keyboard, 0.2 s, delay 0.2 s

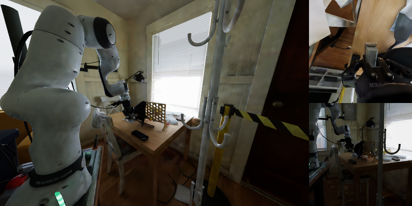R -221 322 793, 25 96 -11, 36 1 93, 37. Camera 439, 0 22 98, 100 -2 0

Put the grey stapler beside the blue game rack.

> d17 r3 s11 q2 x37
